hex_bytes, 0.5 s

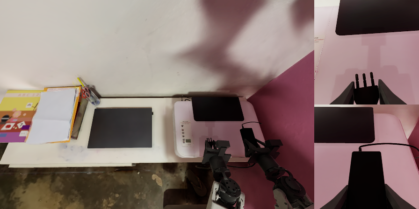R 433 633 111, -1 51 86, 100 1 1, 44. L 248 640 105, 5 53 84, 100 0 -6, 31. Camera 804, 0 90 43, 100 0 0

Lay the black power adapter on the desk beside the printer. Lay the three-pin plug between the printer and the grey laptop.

8F08257667F680680AFFF99151E7368368087EEFFF
